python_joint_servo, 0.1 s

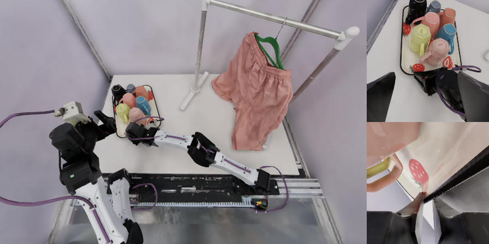R joints 68 163 143 -24 16 112, 271 349 16, 48 54 -68, -56 -41 -72, 13. L joints 28 29 56 -46 15 -7, 192 353 312, 92 19 -33, 27 -94 21, 83. Camera -112 16 856, 49 3 -87, 1 -100 -3
right.servo_j([1.187, 2.846, 2.492, -0.423, 0.274, 1.952])
right.gripper.move(0.013)
left.servo_j([0.491, 0.506, 0.975, -0.809, 0.261, -0.127])
left.gripper.move(0.083)

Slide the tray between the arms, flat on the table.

right.servo_j([1.188, 2.801, 2.419, -0.390, 0.272, 1.929])
right.gripper.move(0.000)
